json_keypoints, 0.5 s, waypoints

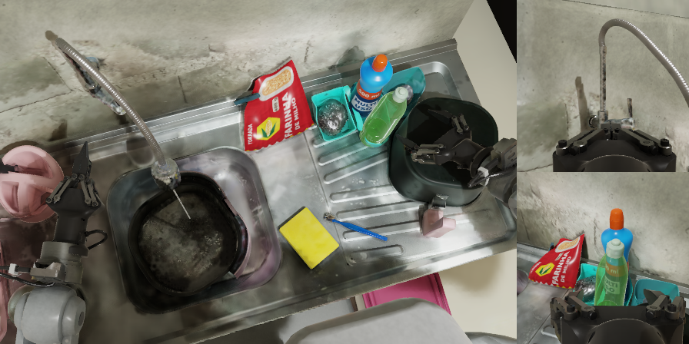R 435 -386 202, 78 31 -55, 37 -93 0, 89. L 506 240 359, 93 -36 3, -36 -93 0, 0. Camera 123 40 1238, 28 -8 -96, -28 -96 0
{"right": {"points": [341.5, -423.5, 267.5, 414.1, -335.3, 201.6, 455.0, -436.7, 201.6]}, "left": {"points": [394.3, 283.0, 355.4, 502.7, 230.7, 359.3, 509.9, 249.4, 359.3]}}

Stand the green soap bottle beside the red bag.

{"right": {"points": [392.8, -402.2, 228.4, 465.7, -314.1, 162.7, 506.4, -415.7, 162.7]}, "left": {"points": [394.3, 283.1, 355.6, 502.6, 230.6, 359.5, 509.8, 249.3, 359.5]}}
